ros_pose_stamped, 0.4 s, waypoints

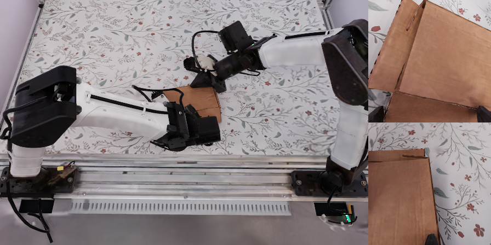R 293 -26 64, -7 77 -64, 99 12 3, 0. L 177 29 45, 64 4 -77, 42 -85 31, 93. Camera -179 13 750, 45 -1 -90, 1 -100 2
right_pose: {position: {x: 0.2931, y: -0.0261, z: 0.0637}, orientation: {x: -0.596, y: -0.681, z: -0.292, w: 0.310}}
right_gripper: {position: 0.0000}
left_pose: {position: {x: 0.1767, y: 0.0286, z: 0.0448}, orientation: {x: 0.903, y: 0.262, z: 0.332, w: 0.076}}
left_gripper: {position: 0.0929}

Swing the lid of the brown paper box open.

right_pose: {position: {x: 0.2842, y: -0.0289, z: 0.0540}, orientation: {x: -0.607, y: -0.682, z: -0.267, w: 0.307}}
left_pose: {position: {x: 0.1778, y: 0.0242, z: 0.0641}, orientation: {x: 0.907, y: 0.262, z: 0.315, w: 0.092}}
left_gripper: {position: 0.0925}
